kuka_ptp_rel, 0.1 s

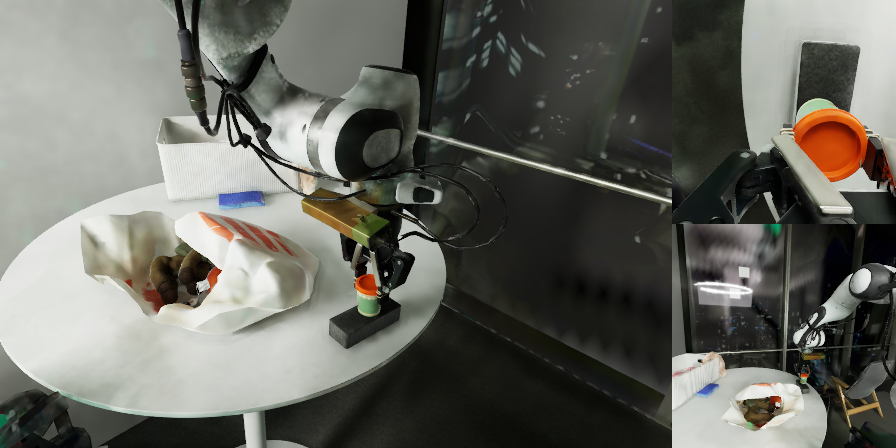R joints -21 17 3 -119 0 137 6, 556 -178 81, 0 0 -100, 41 91 0, 49. Camera -34 -367 516, 82 35 -46, 41 -91 3

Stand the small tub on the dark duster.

GRIP(8.6)
